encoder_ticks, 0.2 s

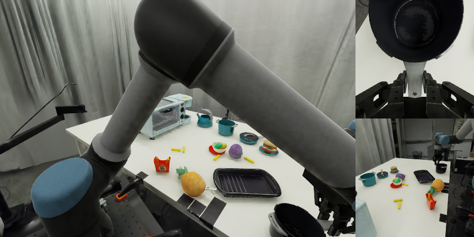R joints -228 -55 91 -125 -90 170, 545 -400 72, 0 0 -100, 61 80 0, 25. Camera 30 -385 509, 57 74 -36, 79 -62 -1
-543,1425,3079,621,1024,3978,25

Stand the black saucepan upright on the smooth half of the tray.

-541,1414,3075,634,1024,3975,0
